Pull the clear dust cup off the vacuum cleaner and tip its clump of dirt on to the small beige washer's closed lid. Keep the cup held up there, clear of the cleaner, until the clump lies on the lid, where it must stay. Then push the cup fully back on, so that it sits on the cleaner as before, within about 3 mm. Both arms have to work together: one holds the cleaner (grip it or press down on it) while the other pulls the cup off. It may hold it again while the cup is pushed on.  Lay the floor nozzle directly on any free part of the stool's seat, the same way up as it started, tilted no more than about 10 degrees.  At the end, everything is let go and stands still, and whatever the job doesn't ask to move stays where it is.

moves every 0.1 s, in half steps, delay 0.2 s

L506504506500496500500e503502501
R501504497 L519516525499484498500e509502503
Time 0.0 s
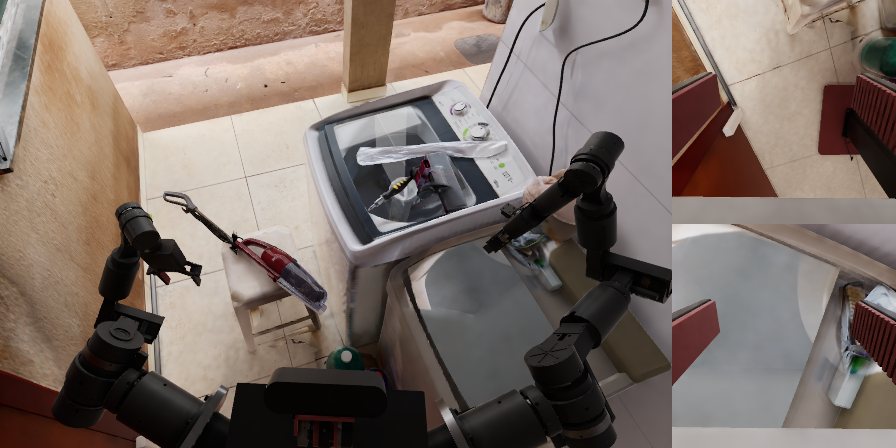C555 R610724388497597525580487559087e656700354 L388775383502600501600498494087e358748344

R501504497 L538536546498472494500e521508506
L556554568498462494500e534512508
L564570586501454496500e543512509
L566586598504450499500e549514509
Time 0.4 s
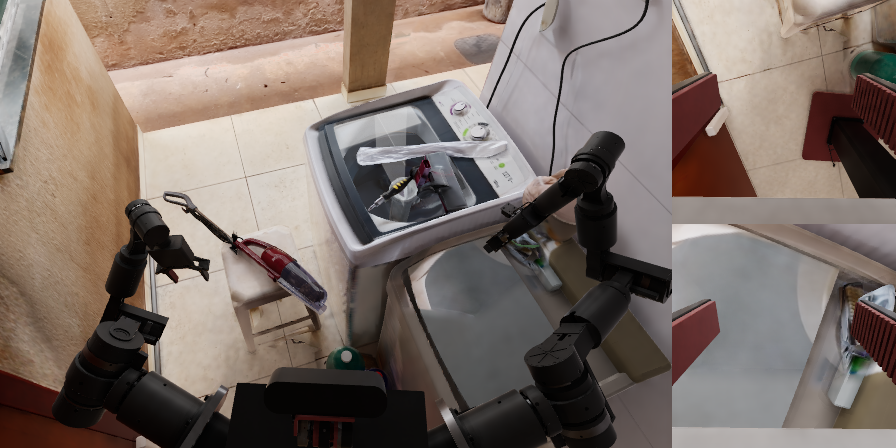C555 R610724388497597525580487559087e656700354 L394780389505600501600495509087e362749345

L561602604506448504500e558514510
L554612607508448510500e563512511
L545614605513454513500e564510510
L533610601518460515500e563510505
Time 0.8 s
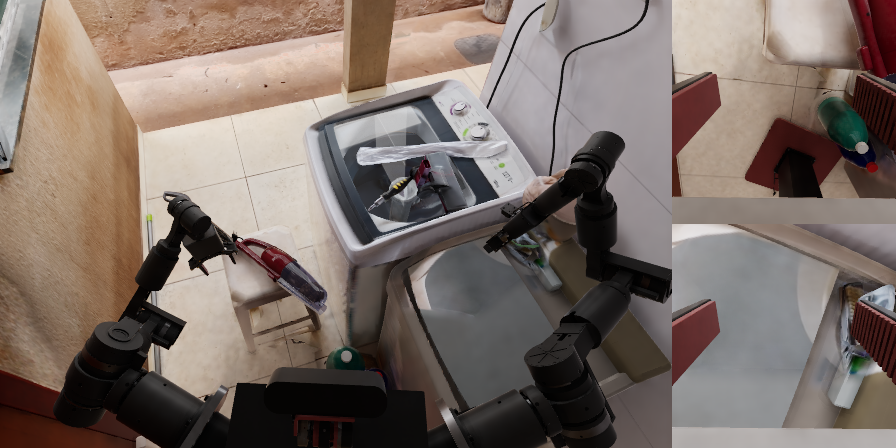C555 R610724388497597525580487559087e656700354 L408800410503600506589494545087e373752346

L525600591520466517500e563508505
L520586580521474518500e558506504
L517570570520482517500e551502502
L512554557519488513500e542502501
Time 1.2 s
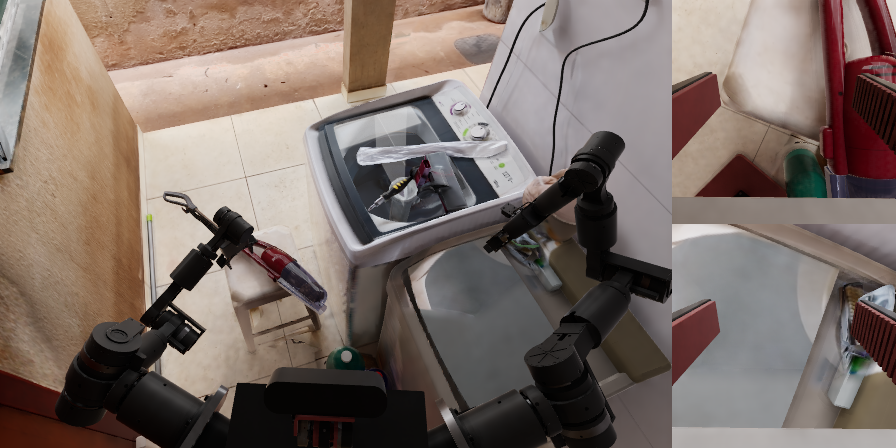C555 R610724388497597525580487559087e656700354 L416822430490598518573495568087e386754347

L507536542516492510500e529502499
L502520525509496508500e517500501
L498506513e508498504
L494500506
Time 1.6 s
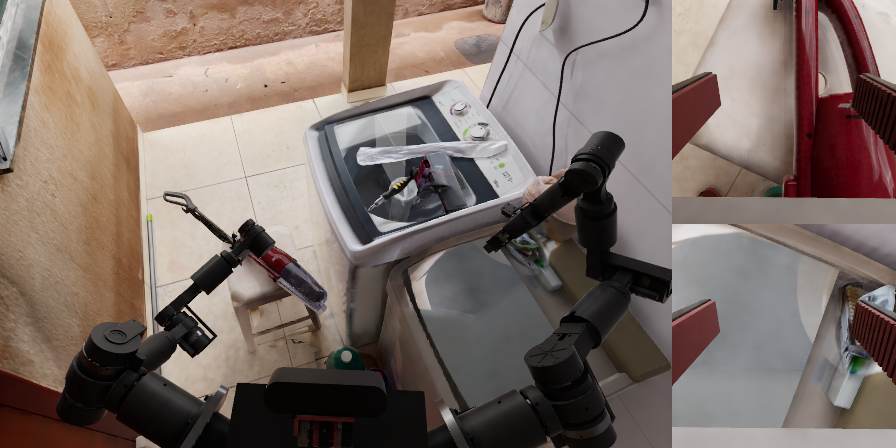C555 R610724388497597525580487559087e656700354 L419832440481594528568492573087e394755347

L493498504
L493498504
L493498504
L495498504
